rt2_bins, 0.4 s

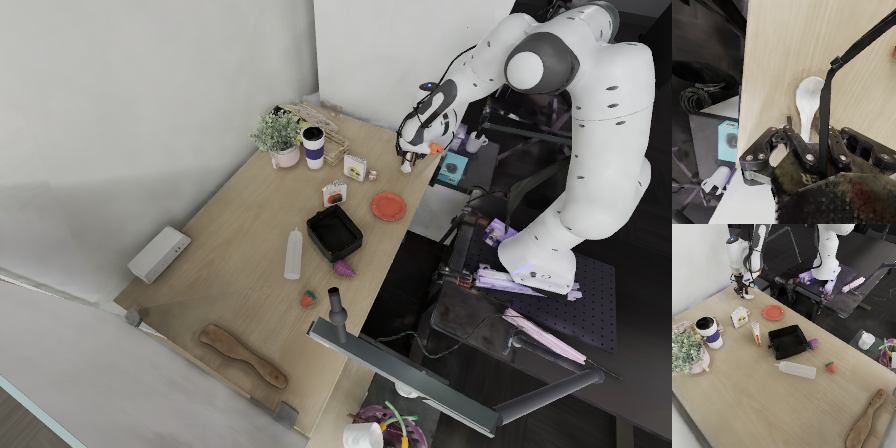R 470 -297 14, -2 -2 -100, 98 22 -2, 44. Camera 360 616 887, 24 -48 -85, -89 -45 0

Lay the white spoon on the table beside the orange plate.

0 128 128 129 127 128 128 124
